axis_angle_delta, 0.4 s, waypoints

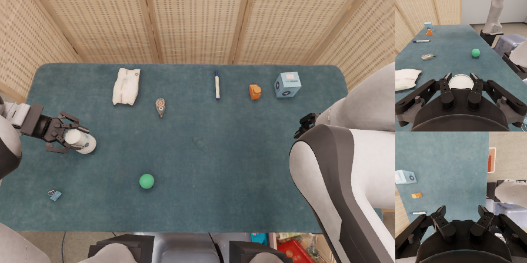R 329 -255 307, 0 0 -100, -100 0 0, 85. L 396 395 115, -8 -81 -58, -99 10 0, 50. Camera 171 -1 835, 36 0 -93, 6 -100 2

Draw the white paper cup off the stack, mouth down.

left position: -0.2 -0.1 5.5; rotation: -0.22 0.97 0.02 0.3; gripper: 4.9
